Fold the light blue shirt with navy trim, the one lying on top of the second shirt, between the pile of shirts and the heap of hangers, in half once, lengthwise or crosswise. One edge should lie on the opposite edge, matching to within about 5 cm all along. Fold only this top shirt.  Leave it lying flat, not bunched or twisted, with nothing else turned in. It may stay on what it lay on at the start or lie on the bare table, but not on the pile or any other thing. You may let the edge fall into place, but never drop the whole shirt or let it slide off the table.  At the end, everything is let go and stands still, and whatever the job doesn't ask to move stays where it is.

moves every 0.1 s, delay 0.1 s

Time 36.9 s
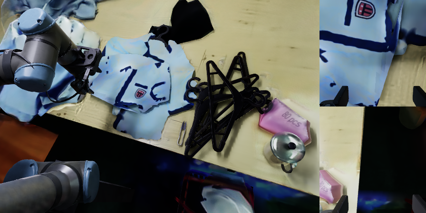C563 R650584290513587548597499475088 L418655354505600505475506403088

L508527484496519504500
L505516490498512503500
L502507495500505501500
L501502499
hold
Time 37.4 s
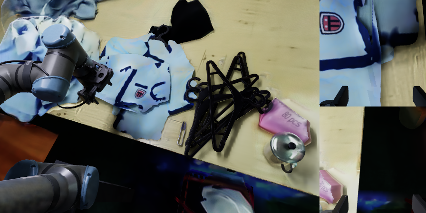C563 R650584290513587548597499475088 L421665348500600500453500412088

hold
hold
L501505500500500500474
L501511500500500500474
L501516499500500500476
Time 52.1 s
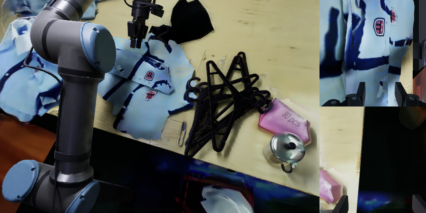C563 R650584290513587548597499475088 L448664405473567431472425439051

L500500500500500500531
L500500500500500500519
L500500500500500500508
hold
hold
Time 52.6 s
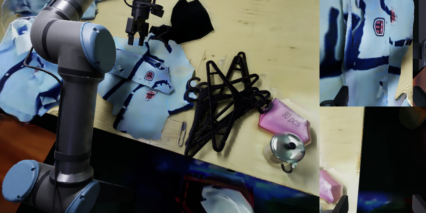C563 R650584290513587548597499475088 L448664405473567431473425439088

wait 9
L498497501501499500500
L494490503503497500500
L487478505506493500500
L479464506510488500500
L472453505513483500500
L466444504515480500500
L461438501517477500500
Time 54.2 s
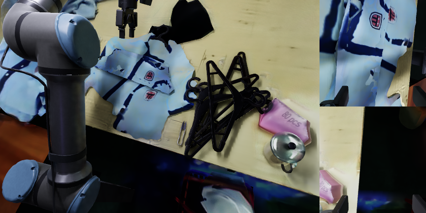C563 R650584290513587548597499475088 L440651407484575436484434426088

L456434497518474500500
L453431490520471500500
L452430484520470499500
L452431477521469499500
L453434471521468499500
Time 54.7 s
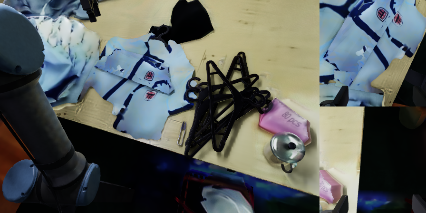C563 R650584290513587548597499475088 L422624404504590456517456412088

L456439465522467499500
L461445461521467498500
L466452457521467497500
L471459456520469497500
L476466456520470497500
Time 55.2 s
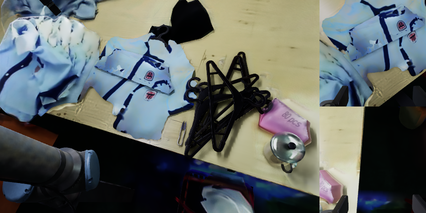C563 R650584290513587548597499475088 L402595385520598499565486425088

L481473458519473497500
L485480461518475496500
L489486466516478497500
L492491470514480497500
L495495475512483498500
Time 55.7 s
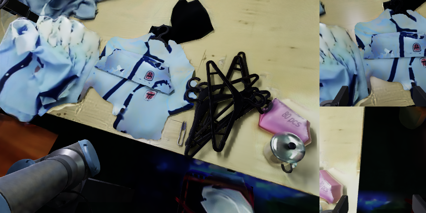C563 R650584290513587548597499475088 L394585367517592535590500456088

L497497480510487498500
L498498486507491498500
L499499492505495499500
L499500497502498500500
hold
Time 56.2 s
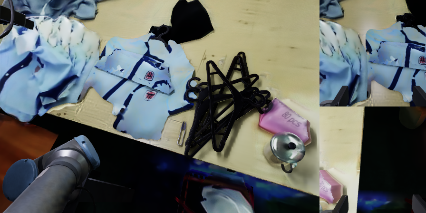C563 R650584290513587548597499475088 L393584360513586549596502471088

hold
hold
hold
hold
hold
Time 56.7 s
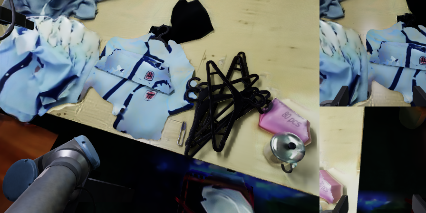C563 R650584290513587548597499475088 L393584360512586549596503471088

hold
hold
hold
hold
hold
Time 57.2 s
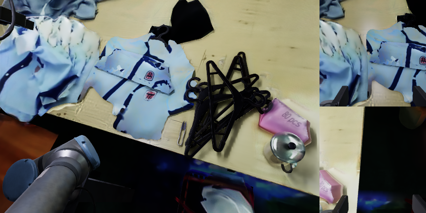C563 R650584290513587548597499475088 L393584360512586549596503471088

hold
hold
hold
hold
hold
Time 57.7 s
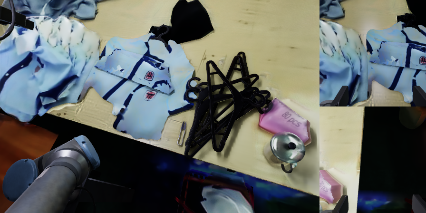C563 R650584290513587548597499475088 L393584360512586549596503471088

done
